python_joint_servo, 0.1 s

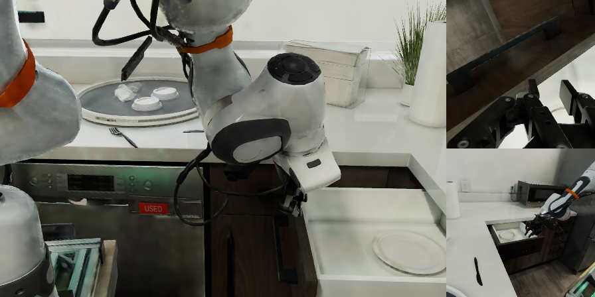R joints -59 25 70 -152 -1 178 40, 190 -467 238, 43 -20 -88, 72 -51 47, 28. Camera -494 -238 667, 91 -11 -40, -12 -99 0
arm.servo_j([-1.022, 0.443, 1.219, -2.654, -0.026, 3.110, 0.706])
arm.gripper.move(0.028)

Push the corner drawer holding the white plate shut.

arm.servo_j([-1.117, 0.401, 1.350, -2.685, -0.052, 2.981, 0.673])
